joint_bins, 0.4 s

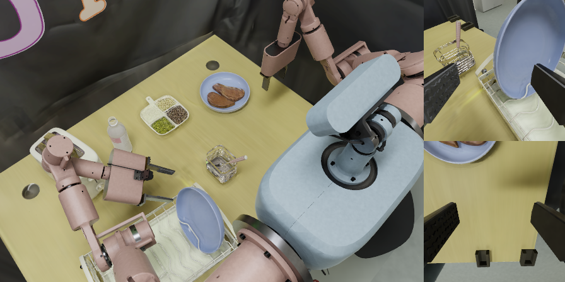R joints -54 66 90 -104 30 137 10, 428 -413 176, 2 0 -100, -2 -100 0, 82. L joints -131 -96 102 -64 -67 122 94, 363 145 191, -58 -64 -50, -72 70 -6, 82. Camera -32 347 1131, 38 -37 -85, -69 -72 0

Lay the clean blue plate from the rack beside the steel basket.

128 128 128 128 128 128 128 254 137 125 131 118 130 126 124 95
